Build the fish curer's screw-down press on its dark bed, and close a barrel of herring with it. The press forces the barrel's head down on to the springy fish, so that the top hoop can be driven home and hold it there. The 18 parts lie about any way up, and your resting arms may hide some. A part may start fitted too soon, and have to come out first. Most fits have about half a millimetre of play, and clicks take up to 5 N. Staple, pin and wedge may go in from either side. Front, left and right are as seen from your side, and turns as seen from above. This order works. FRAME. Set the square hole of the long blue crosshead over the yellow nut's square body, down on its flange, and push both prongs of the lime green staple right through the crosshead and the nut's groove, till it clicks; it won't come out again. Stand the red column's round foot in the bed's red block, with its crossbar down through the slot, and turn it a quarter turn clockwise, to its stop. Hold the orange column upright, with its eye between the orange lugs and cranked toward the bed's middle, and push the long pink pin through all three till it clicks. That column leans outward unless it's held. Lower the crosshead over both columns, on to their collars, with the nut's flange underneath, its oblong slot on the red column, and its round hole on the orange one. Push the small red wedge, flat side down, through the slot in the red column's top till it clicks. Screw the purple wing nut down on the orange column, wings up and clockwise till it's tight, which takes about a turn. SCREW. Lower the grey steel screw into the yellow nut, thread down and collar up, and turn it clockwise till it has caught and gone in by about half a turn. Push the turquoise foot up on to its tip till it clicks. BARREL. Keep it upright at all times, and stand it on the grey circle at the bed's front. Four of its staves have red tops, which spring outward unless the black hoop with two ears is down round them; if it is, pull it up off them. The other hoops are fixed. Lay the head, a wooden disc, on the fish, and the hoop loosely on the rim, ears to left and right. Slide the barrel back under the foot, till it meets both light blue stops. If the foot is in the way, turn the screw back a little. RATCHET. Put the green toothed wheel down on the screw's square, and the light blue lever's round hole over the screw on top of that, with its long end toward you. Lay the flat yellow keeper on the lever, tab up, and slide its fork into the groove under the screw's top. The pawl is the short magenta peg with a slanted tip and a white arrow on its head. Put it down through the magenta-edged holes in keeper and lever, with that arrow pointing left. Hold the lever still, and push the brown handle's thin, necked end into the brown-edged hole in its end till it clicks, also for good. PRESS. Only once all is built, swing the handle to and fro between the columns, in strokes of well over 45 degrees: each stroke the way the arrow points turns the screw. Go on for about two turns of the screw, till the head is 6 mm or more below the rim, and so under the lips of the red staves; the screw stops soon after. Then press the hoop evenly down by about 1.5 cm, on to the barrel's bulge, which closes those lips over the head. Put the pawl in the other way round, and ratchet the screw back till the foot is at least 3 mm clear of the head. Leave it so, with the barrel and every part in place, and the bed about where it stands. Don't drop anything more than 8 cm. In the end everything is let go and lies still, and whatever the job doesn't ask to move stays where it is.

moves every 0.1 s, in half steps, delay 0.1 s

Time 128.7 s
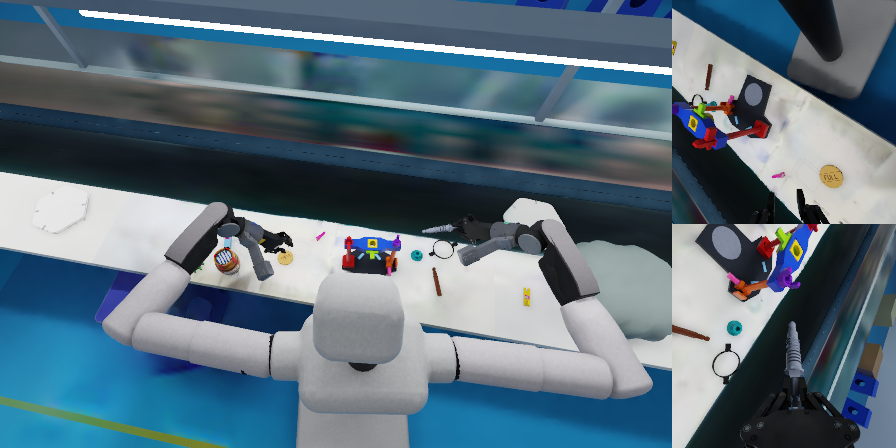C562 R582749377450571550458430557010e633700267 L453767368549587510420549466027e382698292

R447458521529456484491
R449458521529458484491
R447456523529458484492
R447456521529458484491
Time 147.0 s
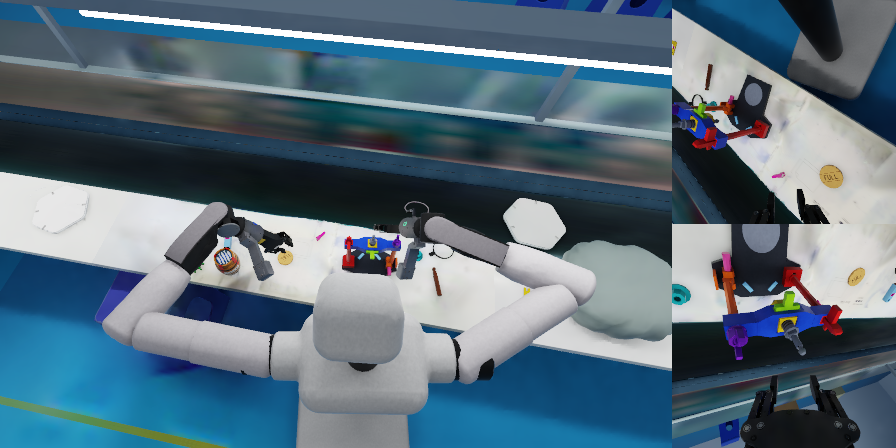C562 R530754379462580546408460494039e624698309 L453767368549587510420549466027e382698292

R534478542492528542500
R534480538490528543500
R536482538490528543500
R538492532488530539500
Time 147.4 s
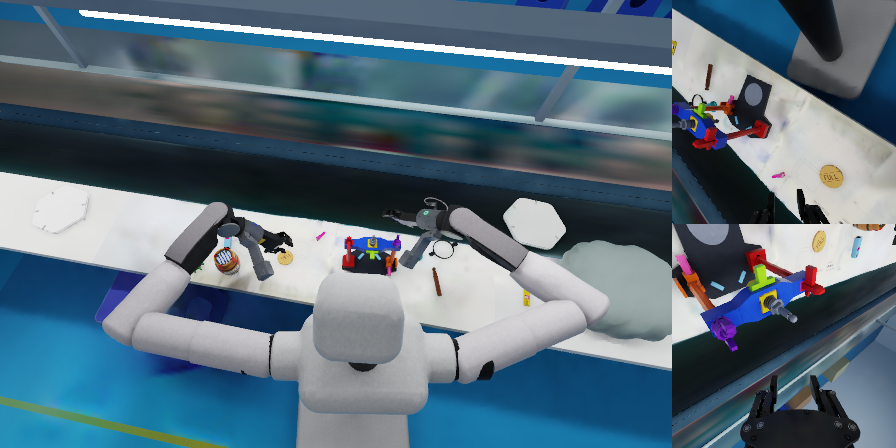C562 R536749387447569550426434514039e629702300 L453767368549587510420549466027e382698292

R537502528484532537500
R535514520480532535500e509522474
R537524516478532533500e507522476
R537534510474532531500
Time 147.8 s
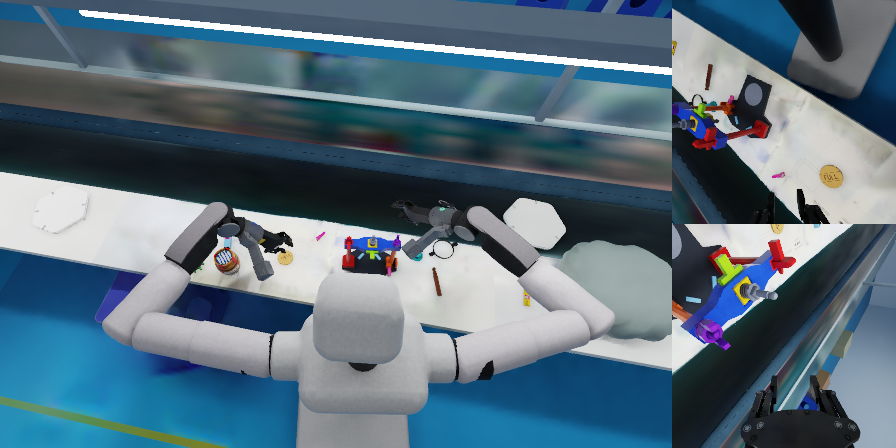C562 R542749392441560554452420536039e631705293 L453767368549587510420549466027e382698292

R536542506471532527500
R536542504473532527500
R536542502473532527500
R538544502471534527500
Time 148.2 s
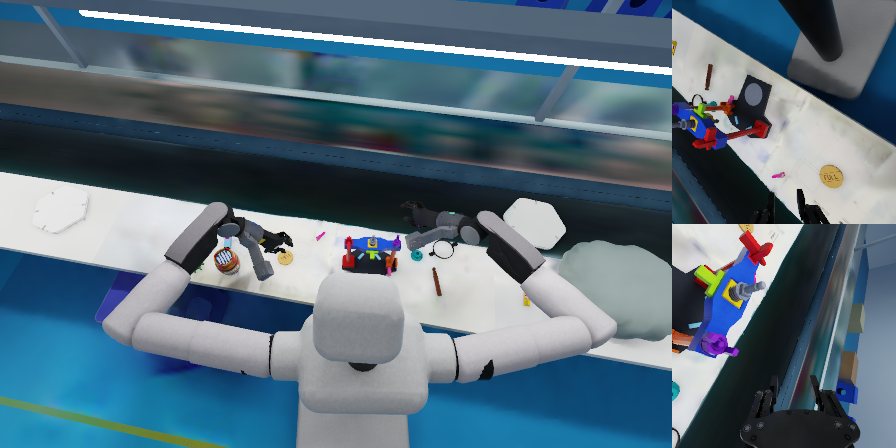C562 R549756393441558556480422559039e632708290 L453767368549587510420549466027e382698292

R536546502471532527500
R534554496475532529500
R536560492478532531500
R535576480478530535500
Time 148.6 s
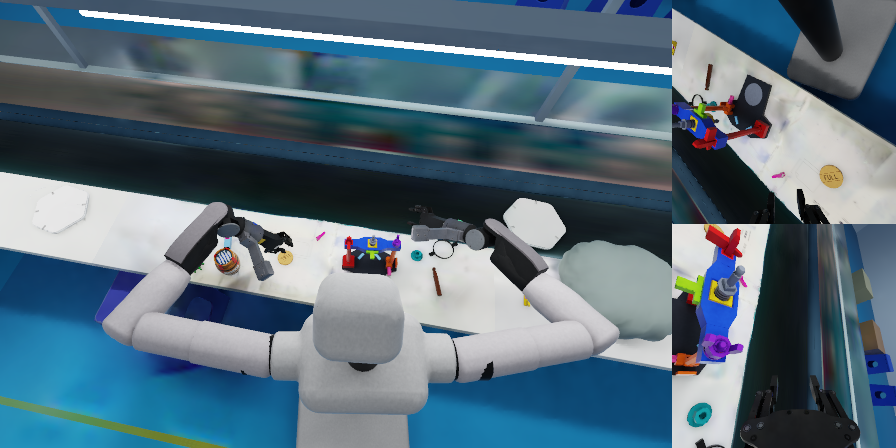C562 R555765394442555560512433574039e633709286 L453767368549587510420549466027e382698292

R533582476482530537500
R534596468482530537500
R532600464484530537500
R532606460486530537500
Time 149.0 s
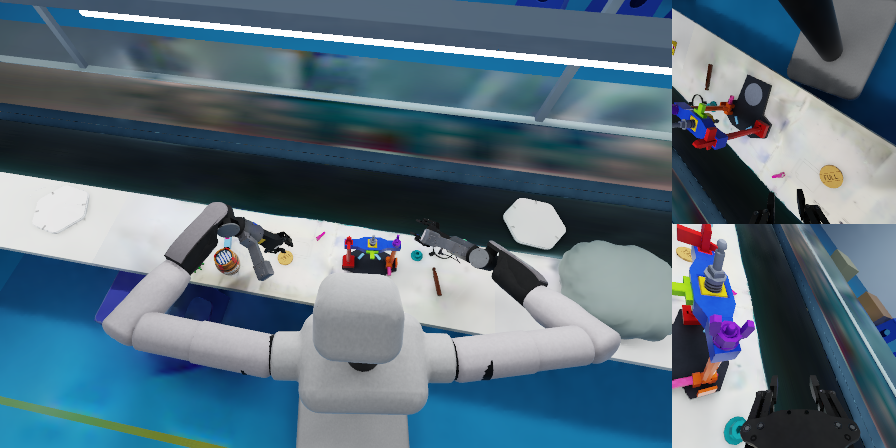C562 R562779390441545567545450574039e633711284 L453767368549587510420549466027e382698292

R528606459486528539500
R526608459484528539500e493548512
R528608461486530539500e489558513
R524604459486528537500
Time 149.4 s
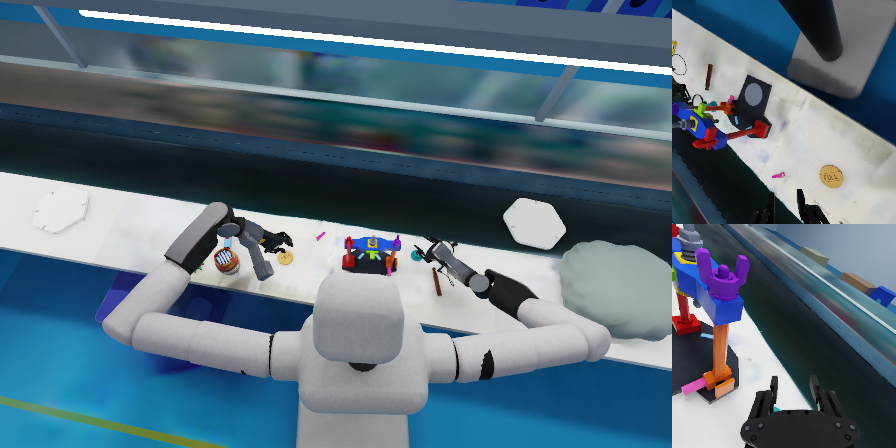C562 R569799384446532578575475562039e631718286 L453767368549587510420549466027e382698292

R520600459486524533500
R514576469489518527500
R511562473491514520500
R505540484495508512500
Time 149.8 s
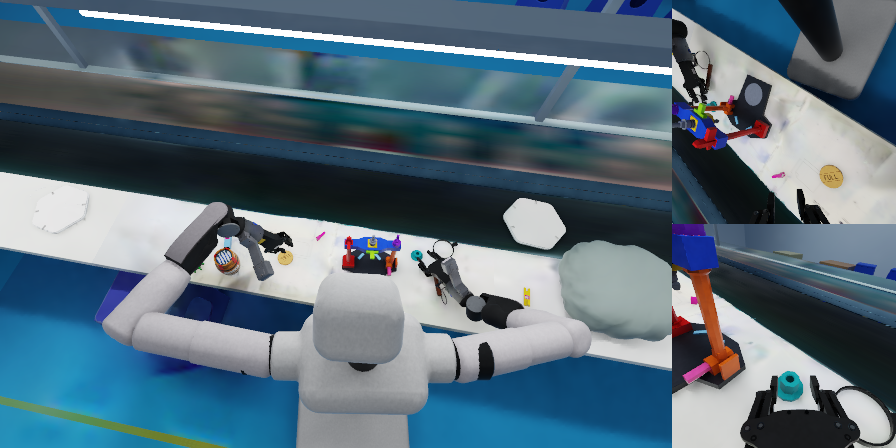C562 R573813379452528583585494552039e629727289 L453767368549587510420549466027e382698292

R499526488496504508500
R498512496
R496506498
hold
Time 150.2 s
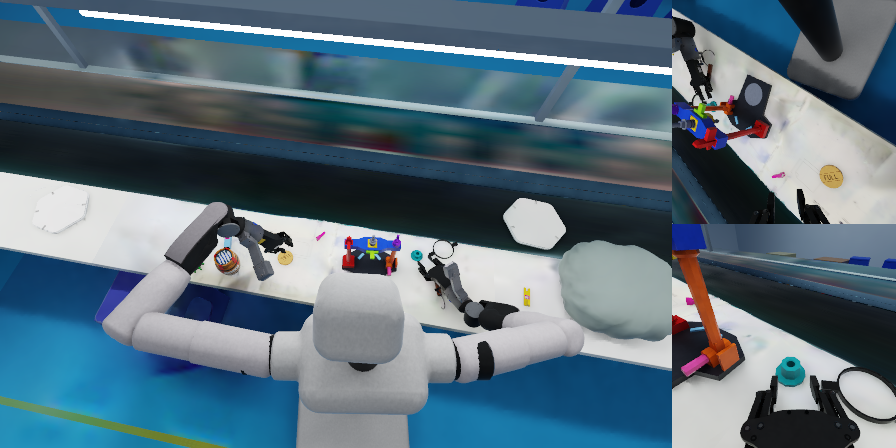C562 R574818377453528584587499549039e627731289 L453767368549587510420549466027e382698292

hold
hold
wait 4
R498502504
R495504510
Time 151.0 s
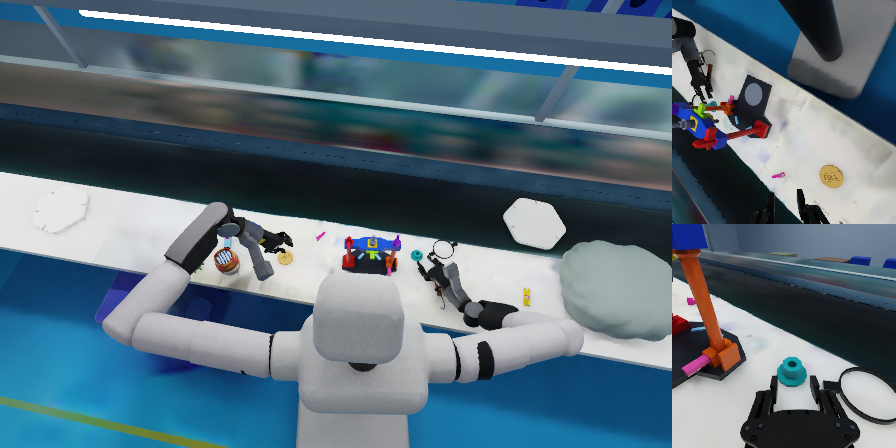C562 R574818377453528584587500549039e627731290 L453767368549587510420549466027e382698292

R489506521
R486508531
R484506533
R485506529
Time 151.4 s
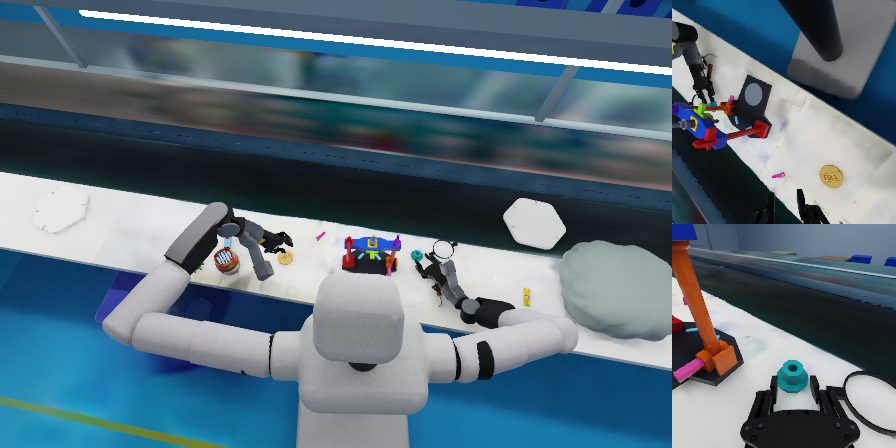C562 R572820381453528584587500549039e626733292 L453767368549587510420549466027e382698292

R489504523
R491502518
R495498512
R498498506
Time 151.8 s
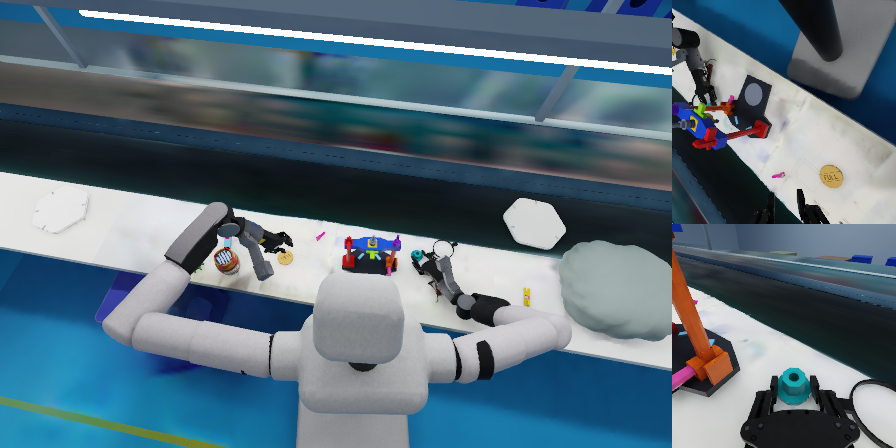C562 R569821384453528584587500549039e624735294 L453767368549587510420549466027e382698292

R500498504502502500461
R500498502500502500461
R500498500500500500472
R500498500500500500473
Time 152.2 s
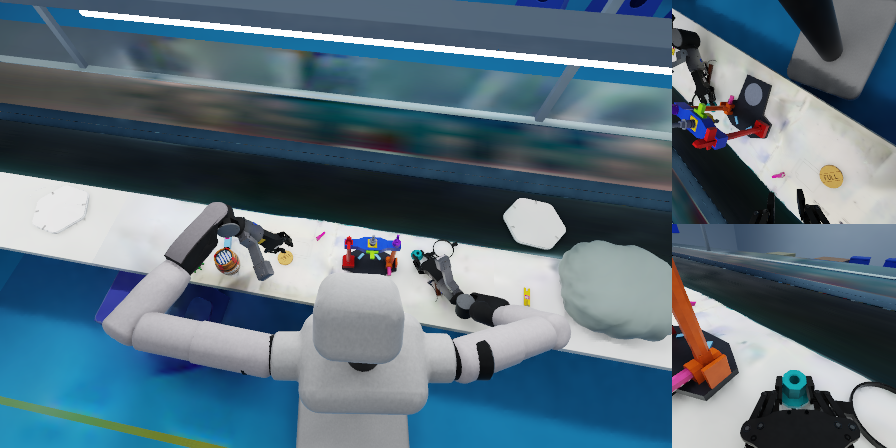C562 R569821385454527584588500548028e624736294 L453767368549587510420549466027e382698292

R500500502500500500473
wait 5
R500490500
R500480500
R500456496
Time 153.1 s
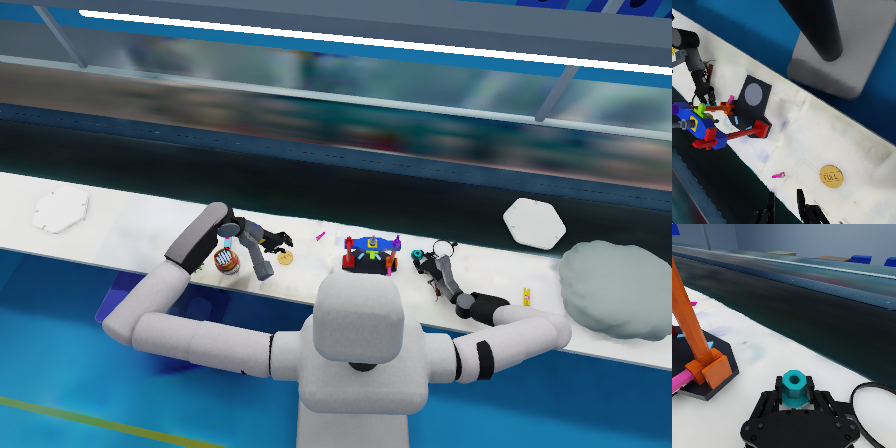C562 R569820385453528584587500549028e625734294 L453767368549587510420549466027e382698292

R500438492
R492432458
R486434425
R461450398
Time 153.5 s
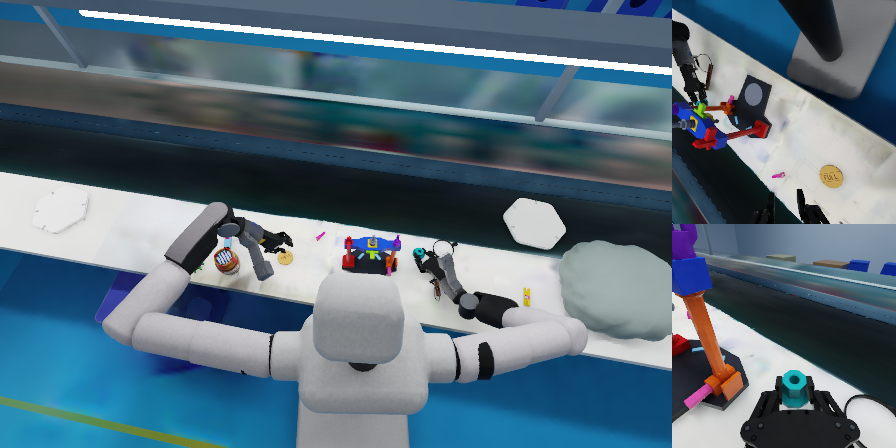C562 R567807378453527584587499549028e629726288 L453767368549587510420549466027e382698292

R444460391498498502490
R405478411
R385496440498498502490
R361498483e475574517
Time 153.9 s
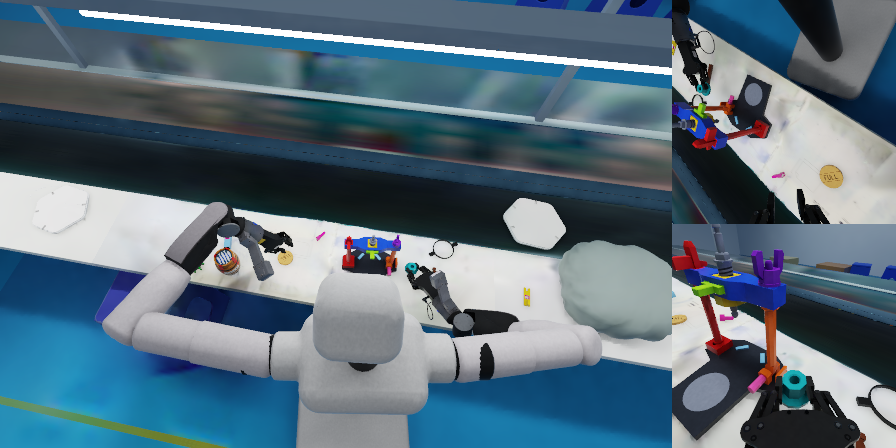C562 R552802362453527584587498549028e630725284 L453767368549587510420549466027e382698292

R360500513e465586524
R384492538500498506490
R400490547
R435486559
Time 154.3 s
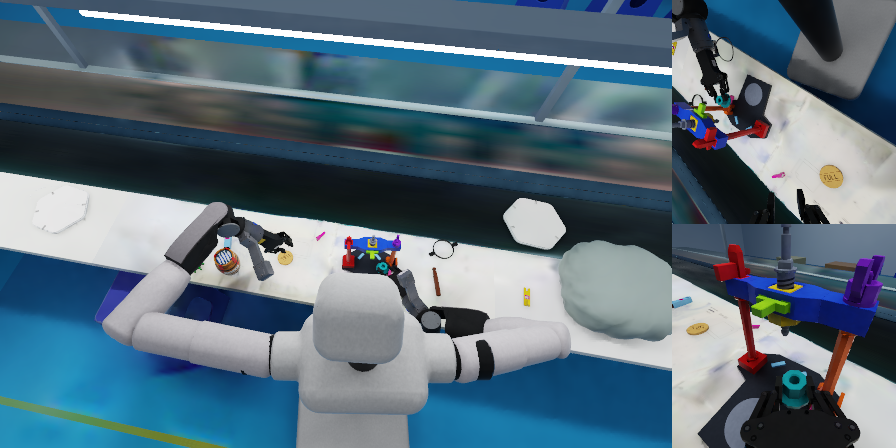C562 R531802366452527583586500550028e625737289 L453767368549587510420549466027e382698292

R453484558
R474488543
R483490529e488516505
R493496512e496510494
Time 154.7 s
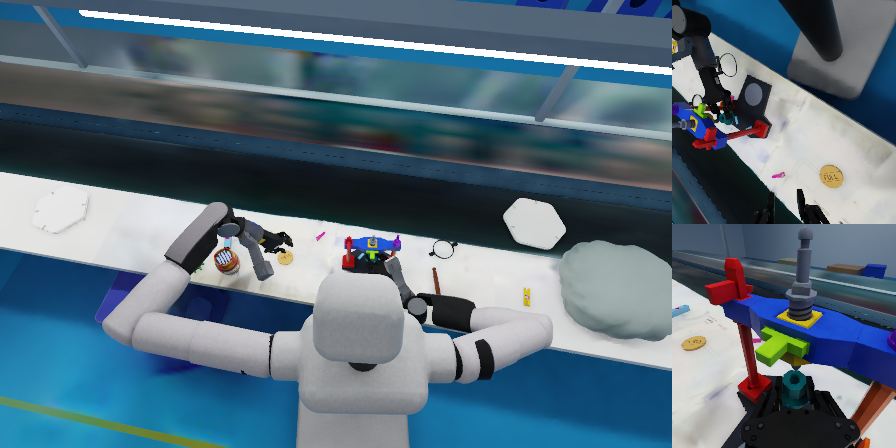C562 R523800376451526583586500551028e620742295 L453767368549587510420549466027e382698292

hold
R500504496
hold
hold
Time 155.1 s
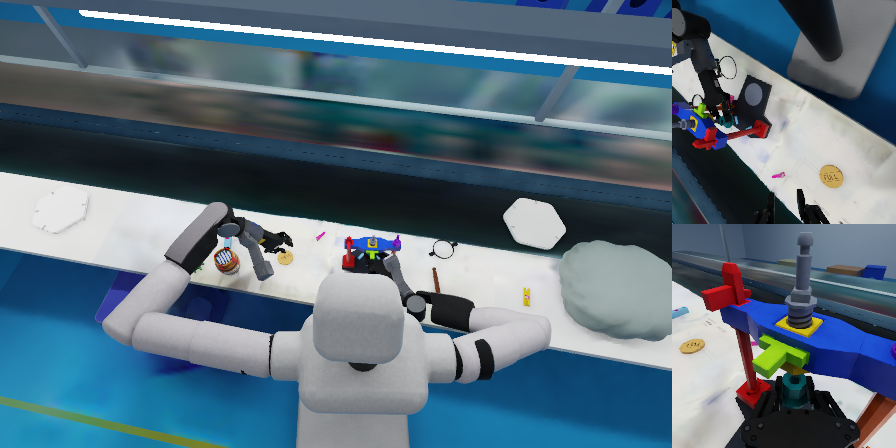C562 R522800377451526583586500551028e619743294 L453767368549587510420549466027e382698292

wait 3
R500496500
R500492500
R500490500
R502492500502502500490
R502490502
R498490500
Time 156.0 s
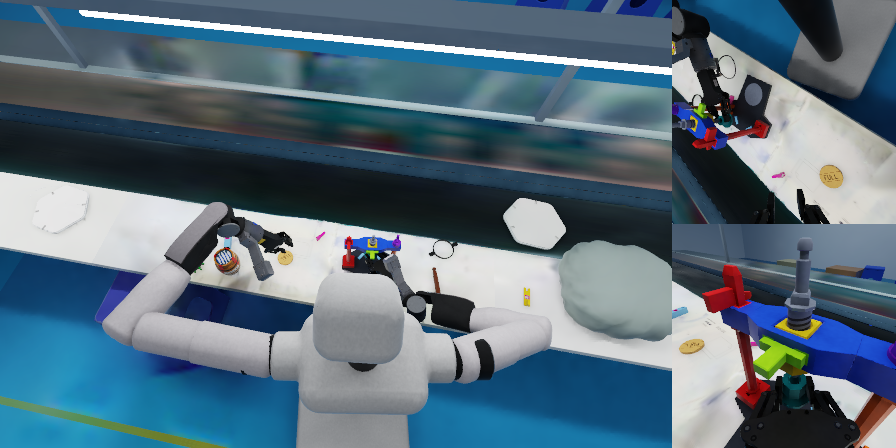C562 R523798377452526584587499550028e620743294 L453767368549587510420549466027e382698292

R498488500
R500490500
R500490502
R500490502
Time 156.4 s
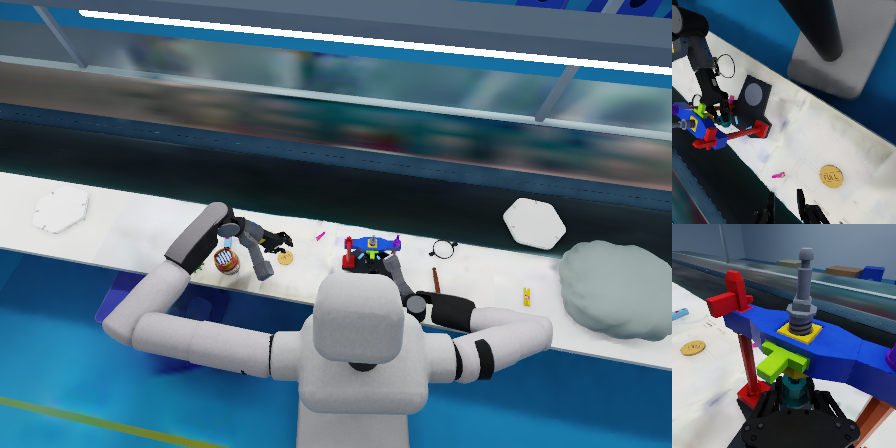C562 R522797376452526584587499550028e620743294 L453767368549587510420549466027e382698292

R500488502
R502488502
R500488502
R500488502
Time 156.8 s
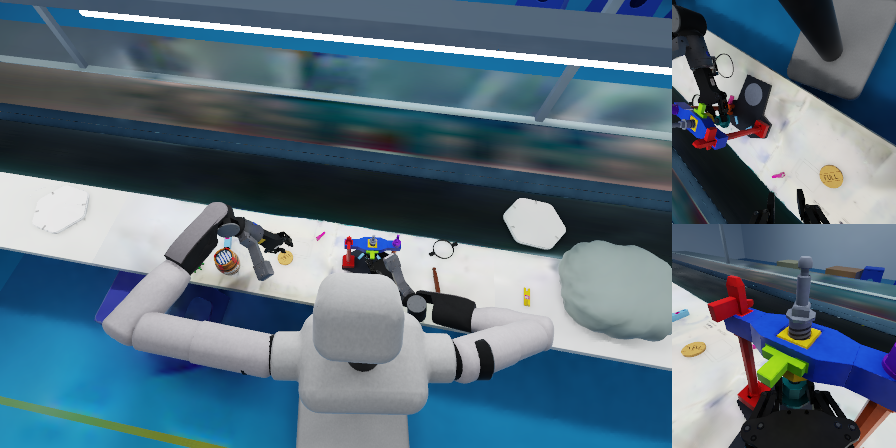C562 R522796377452526584587499550028e620742294 L453767368549587510420549466027e382698292

R500486502
R500486502
R500490502
R500488502
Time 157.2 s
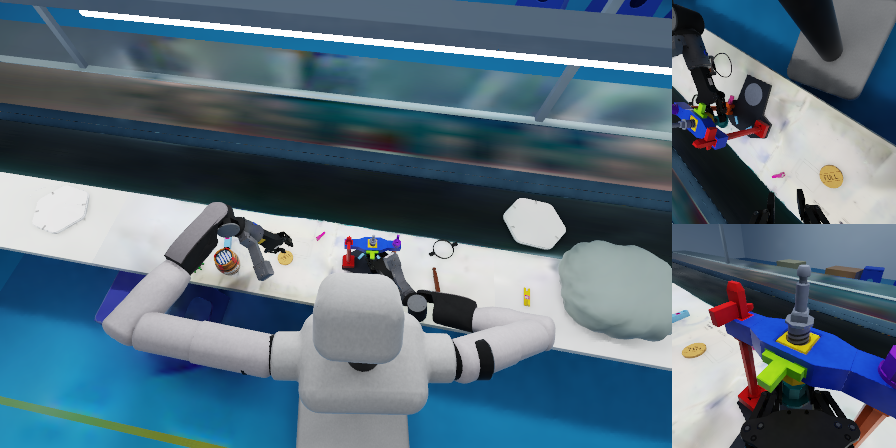C562 R523795376452526584587499550028e621741294 L453767368549587510420549466027e382698292

R498486502
R498484502
R498484502
R498482504
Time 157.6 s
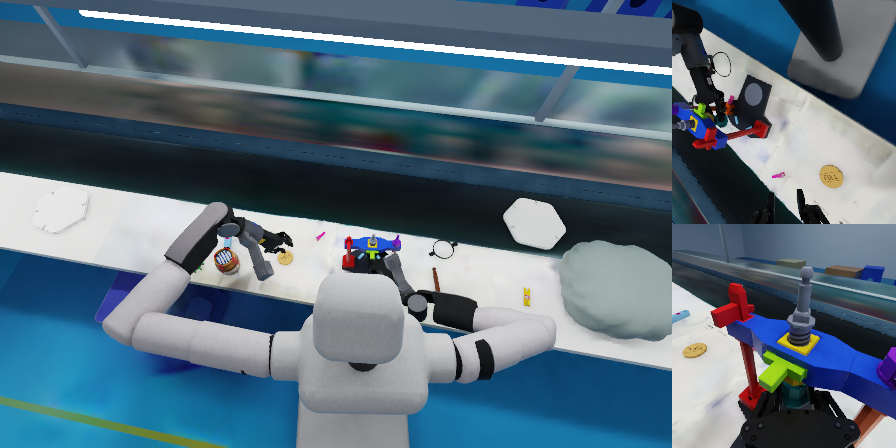C562 R523794376452527584587499550028e621741294 L453767368549587510420549466027e382698292

R498484504
R500486502
R500486500
R500484502
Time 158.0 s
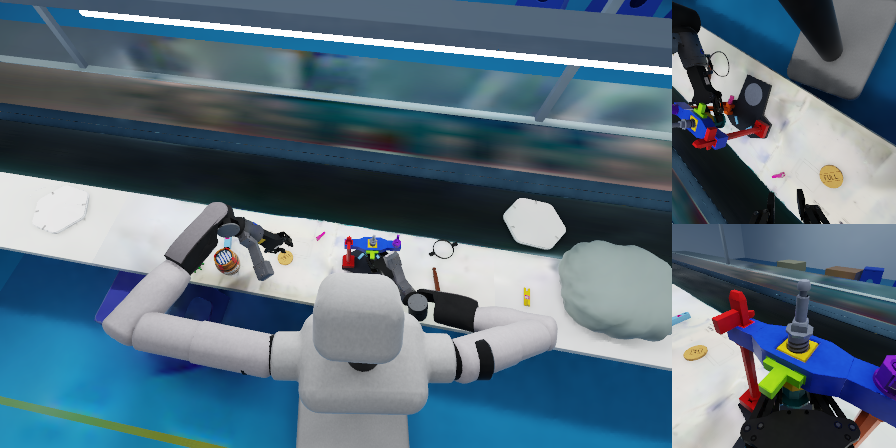C562 R523792376452526584587499550028e622740294 L453767368549587510420549466028e382698292

R498484504
R498486504
R496486504
R496486504
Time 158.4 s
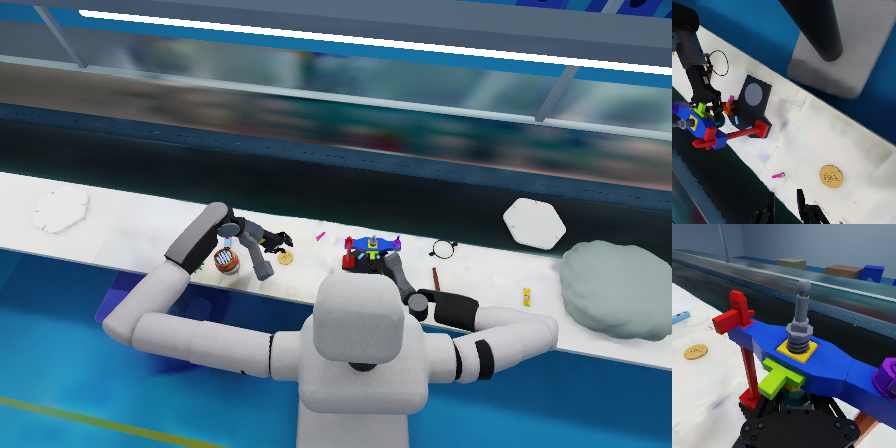C562 R523792376452527583587499550028e622740293 L453767368549587510420549466028e382698292

R498486504
R498486504
R496488504
R500500500500500500490
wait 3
R500504500
R498510500
R498510500500500500514
R500510498500500500510
R502508496498500498509
R504516496
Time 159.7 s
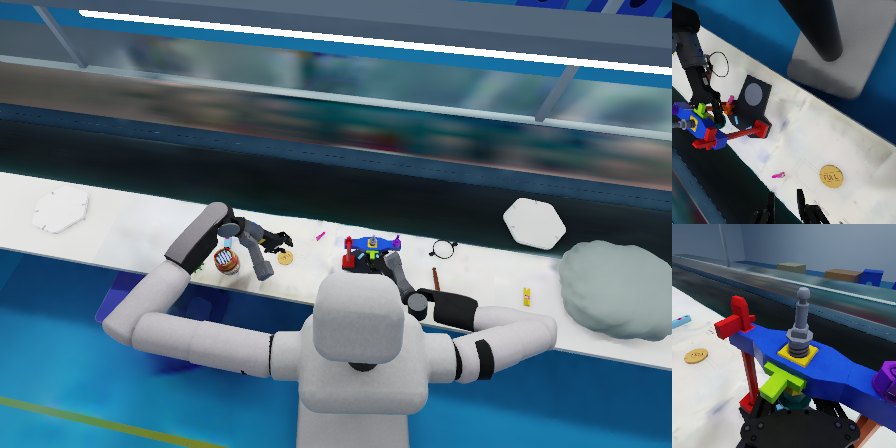C562 R522791377452525584587499550036e622740294 L453767368549587510420549466028e382698292

R504516496
R504516496
R504514496
R502510496
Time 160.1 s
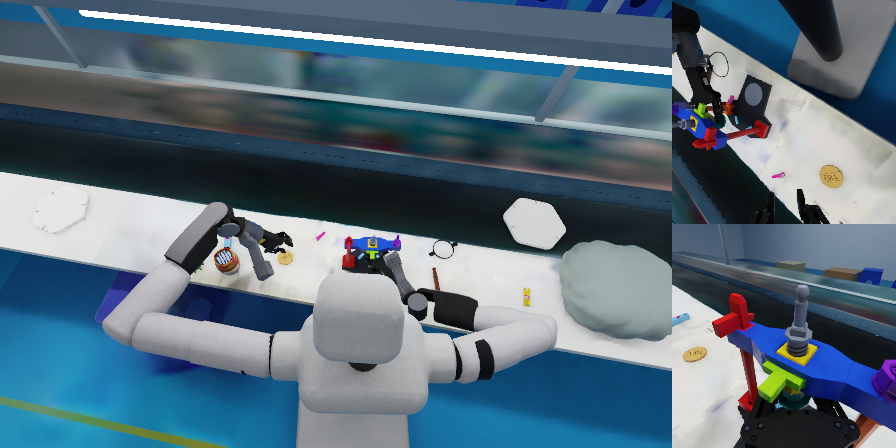C562 R523792377452526584587499550037e622740294 L453767368549587510420549466028e382698292

R502508496
R500504498
hold
hold
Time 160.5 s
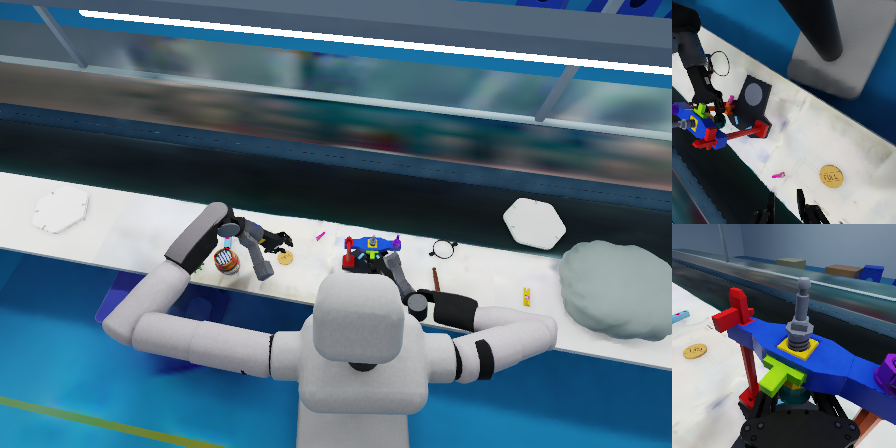C562 R523793376452527584587499550037e622740294 L453767368549587510420549466028e382698292

hold
hold
R504498494 L494504500500500502486
R507496486 L486506501498500504486
R522488461 L464514502496498506490
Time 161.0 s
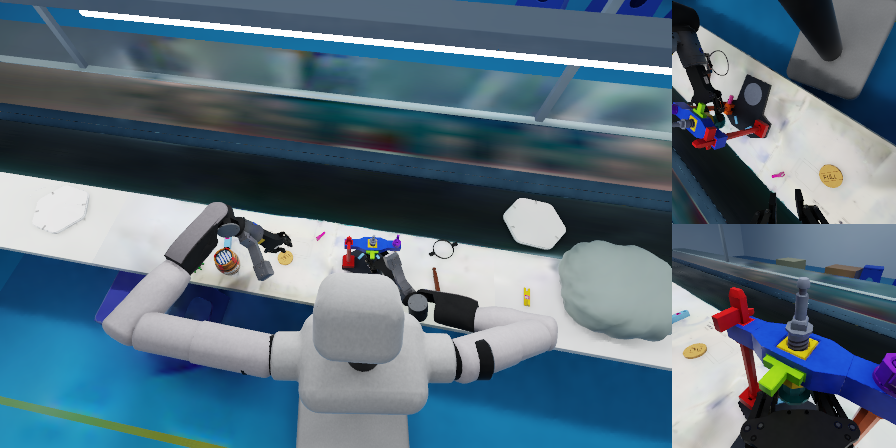C562 R523793376452527584587499550037e622739293 L453767368548587510420548466020e382698292

R533482442 L448520503497496510500
R555498445493486486496 L422530504495494514500
R570514456489474473500 L408534505493492516500
R587518478492470462500 L390540508493490520500
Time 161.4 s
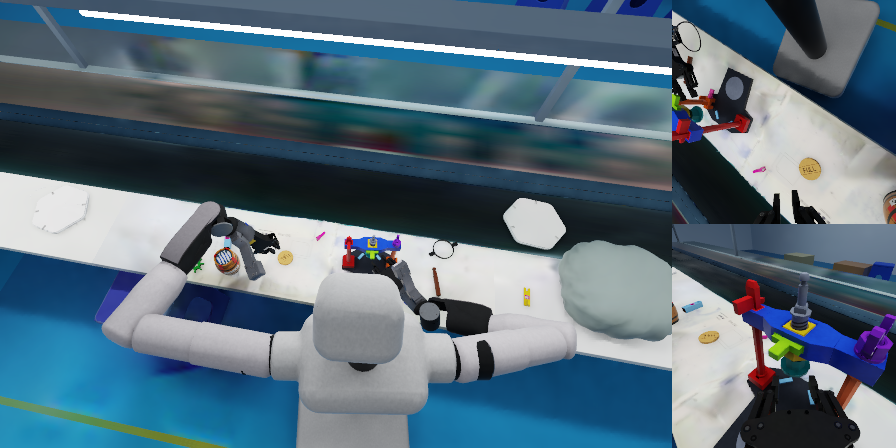C562 R532793364446535577581494559034e629728285 L438772368539592508417539461014e382699291

R583516482492470462500 L382544506491490522500
R586516490492470462500 L378546506491490524500
R586514494492470462500 L376548506491490524500
R594518507498472460500 L380546504491490522500e501512510
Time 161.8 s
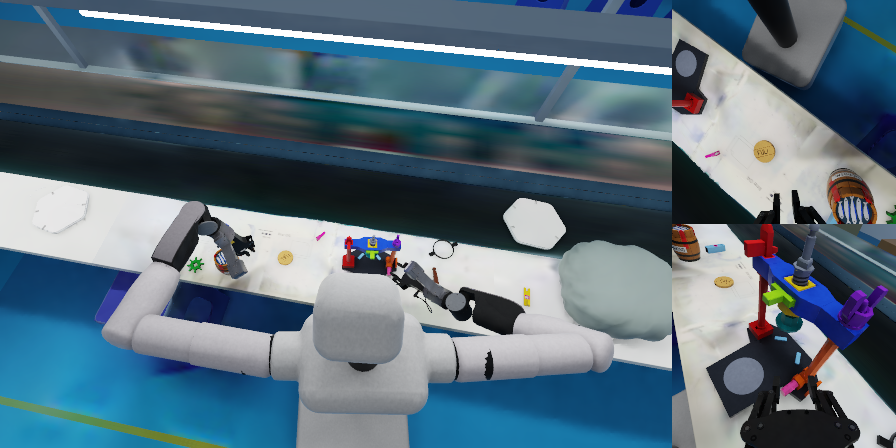C562 R545797360442553561563482575034e633714278 L417780369525597506414525455014e381700291

R597518517502472460500 L378546504493490522500e503512514
R600522529504474458500 L390544504493490520500
R602522539506476458500 L400540503493492520500
R601522547506474460500 L420532502495494516500
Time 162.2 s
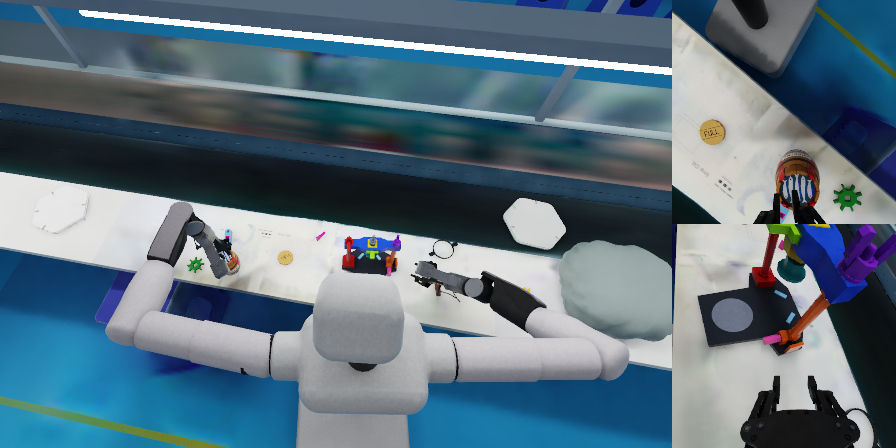C562 R564803361448570549538468587034e634708275 L394789371509600502414509449014e382701294

R599522553504474460500 L434526501497494512500
R589518560498474460500 L456518500496496508500
R581516564492472462500 L472512499496498506500
R570510573486472465500 L488506501
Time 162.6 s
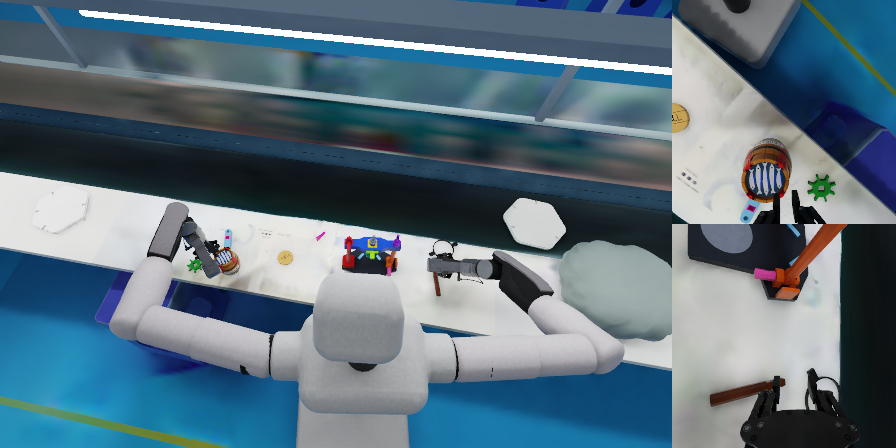C562 R583809369461584538508463592034e633712280 L382793371501600500416501446014e383701297

R564508575482474467500e474570575 L496502500
R554506579480474469500e462572588
R552516569478476469500
R547514566480478471500
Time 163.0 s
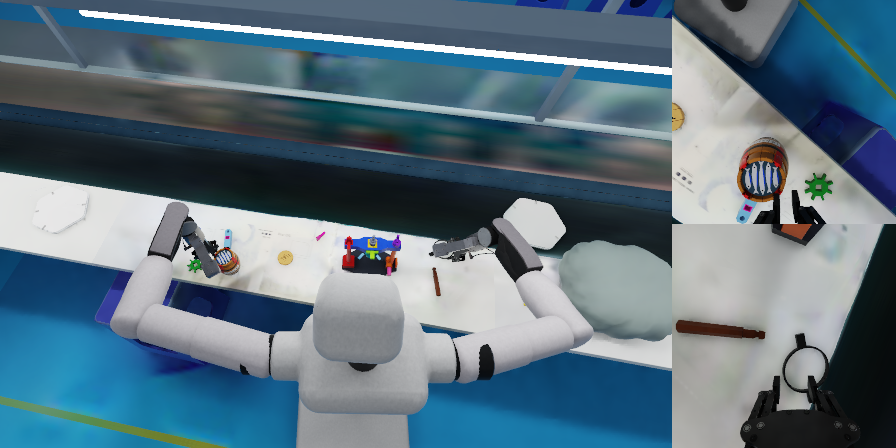C562 R597812382479596517481479596034e628723295 L381793371500600499416500446014e383701298

R544504568483480475500
R535504554485482479500
R526502545489486483500
R518502529493490488500
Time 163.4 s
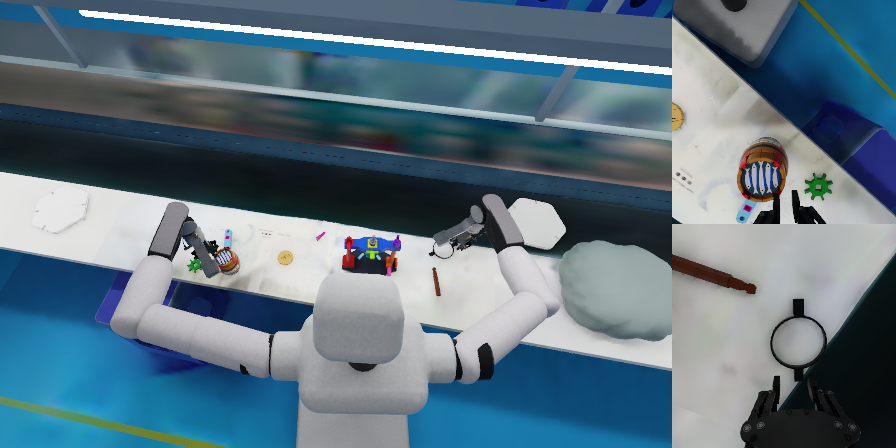C562 R607815393497600502464497593034e617728314 L381793371500600499416500446014e383701298

R511500519496494492500e482482533
R507500510e493482518
R506494508
R502496504
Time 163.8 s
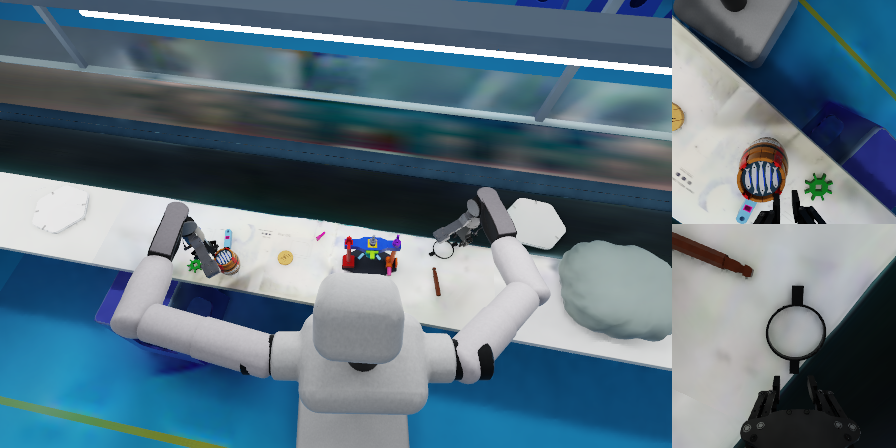C562 R609815395500600499462501592034e614726319 L381793371500600499416500446014e383701298

hold
hold
L500508500
L502514498
L502526498
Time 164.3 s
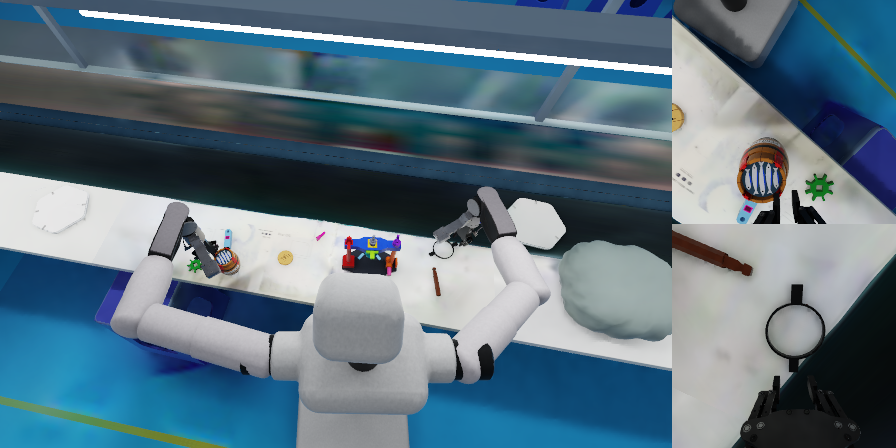C562 R609815395500600500462501592034e614726319 L381795371500600499416500446014e383701298

L502538498500498500500
L500540496
L498536496
L498526498
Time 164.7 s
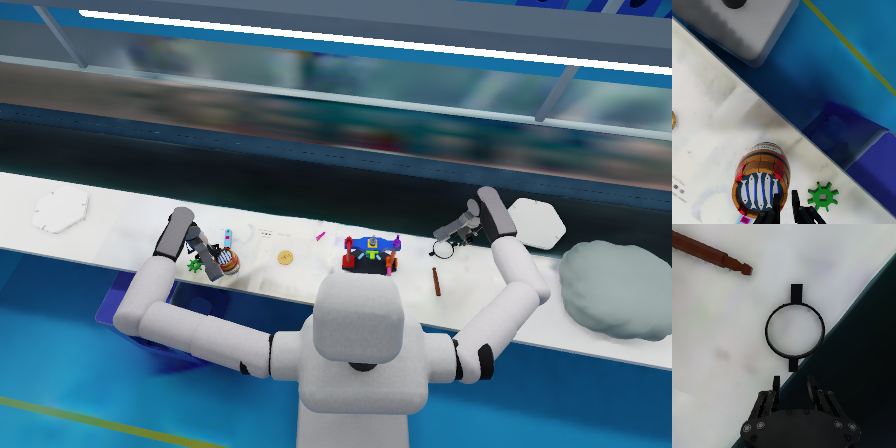C562 R609815395500600500462500592034e614726319 L382801371500600500416500446014e384702299

L498520498
L500510500
L500504500
L498502500500498500487
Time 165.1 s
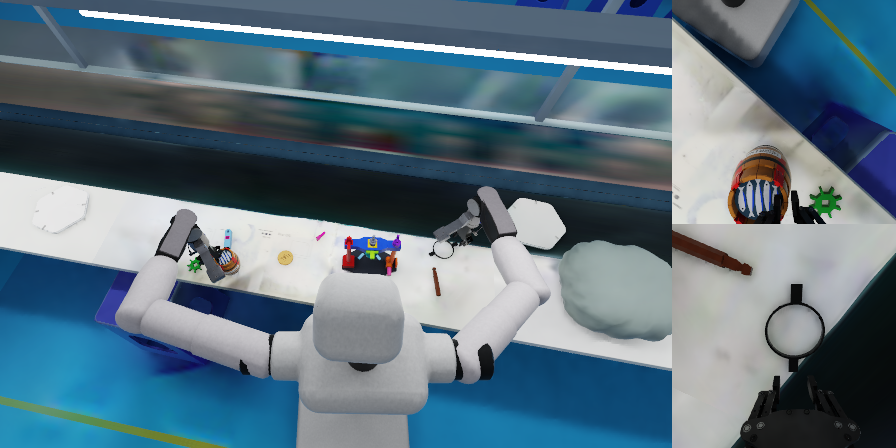C562 R609815395500600500462500592034e614726319 L382804371501600499416500446013e384703301

L498502500500498500487
L498504498500498500494
L498504498500500502494
L498502498500500502494
L498502498
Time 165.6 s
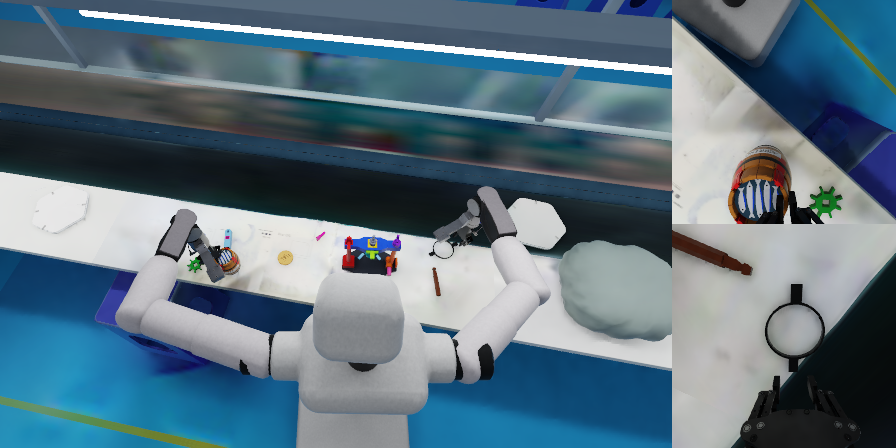C562 R609815395500600500462500592034e614726319 L382804371501600500416500446007e384703301

L498502498
L498504498
L498504498
L498502498
L498502498
L498502498
L498504498
L498494498
L498486498
L502462500
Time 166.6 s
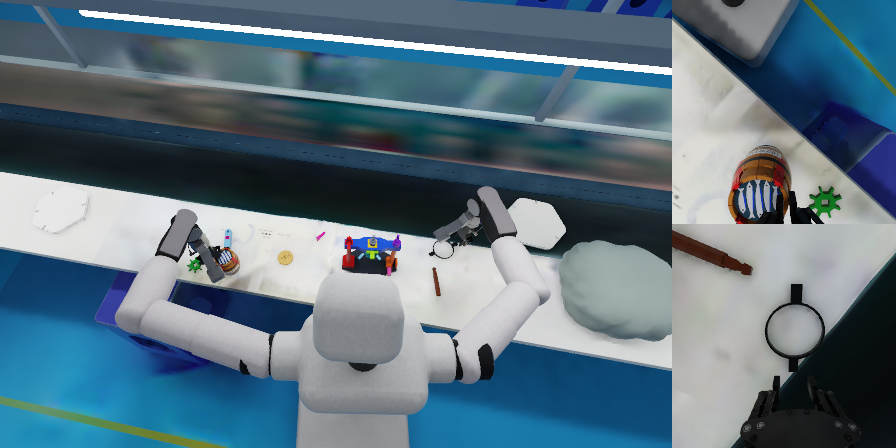C562 R609815395500600500462500592034e614726319 L382803370500600499416499445007e384702300

L512440503
L552448499504498498494
L590466493
L621482486502498498494
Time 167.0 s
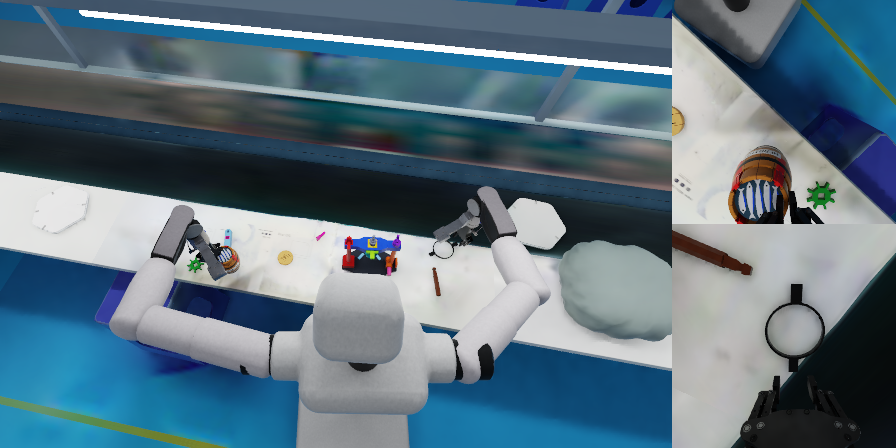C562 R609815395500600500462500592034e614726319 L387795369500600499417499444007e383701296

L631486483
L637490481502500498494
L635490479502500498494
L635490479500498500494
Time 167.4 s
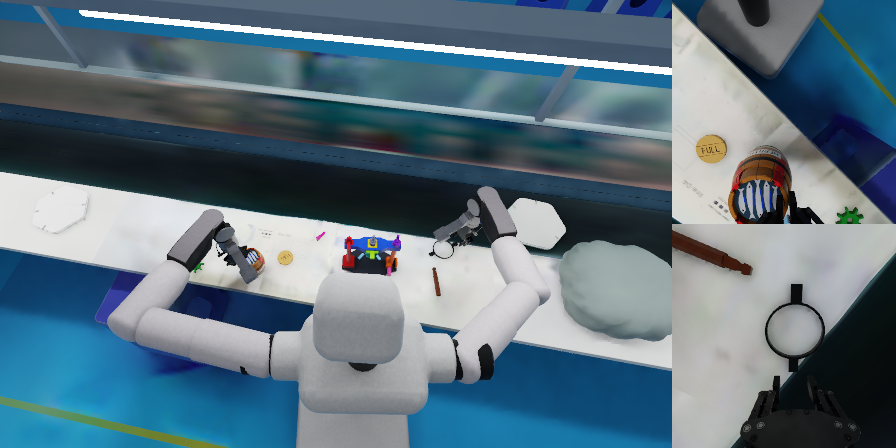C562 R609815395500600500462500592034e614726319 L412794365500600499419500441007e383701296

L637490479
L637492477500500500494e519502551
L635492475e525504559
L637494475500500498494
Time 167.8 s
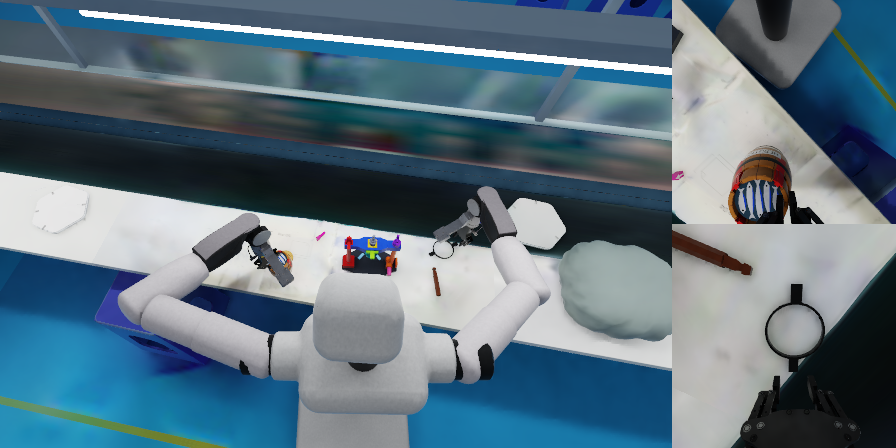C562 R609815395500600500462500592034e614726319 L438792361500600500421499439007e386699306

L635494475500500498494
L635494477500500498494
L635492475500500500494
L635492475502500500494
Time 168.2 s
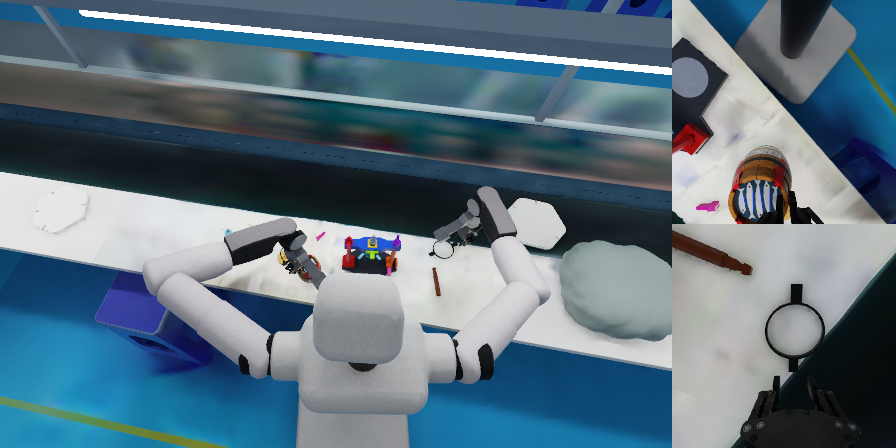C562 R609815395500600500462500592034e614726319 L464792357500600499423499436007e396699321

L637492475502500498494e595486587
L637494475500500498494e606486581
L631492481502498502494
L633492483
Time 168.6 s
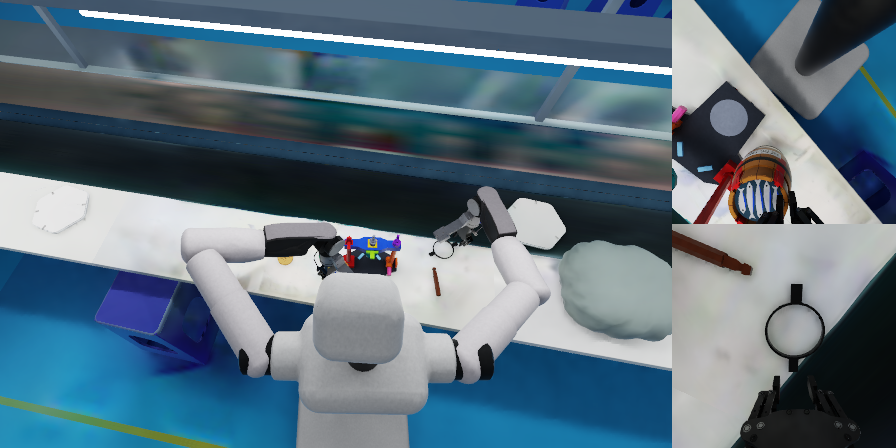C562 R609815395500600500462500592034e614726319 L491791352500600499424500435007e414698337

L635492477500498498494
L601510483
L568528489e571506520
L528532495e543496510
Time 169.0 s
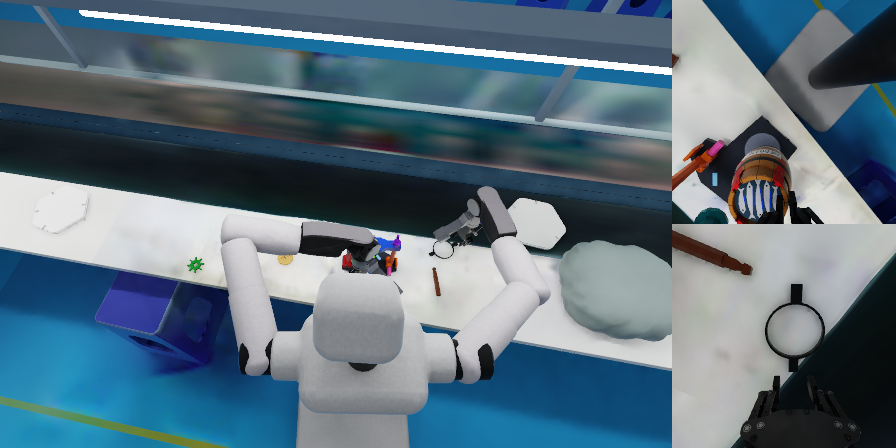C562 R609815395500600500462500592034e614726319 L515793348501600499425500433007e435700346

L506522502
L500510506
hold
hold
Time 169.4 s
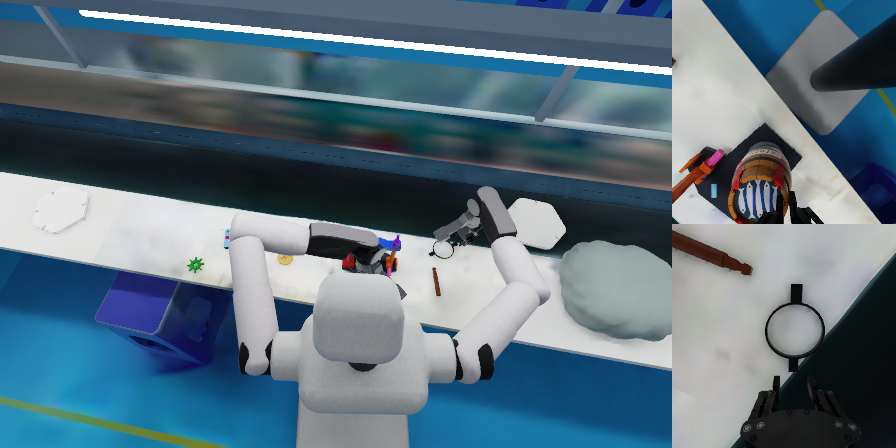C562 R609815395500600500462500592034e614726319 L515796348501600499425500433007e439700347

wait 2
L502504502
L502510502502502498494
L500514500
L498514496
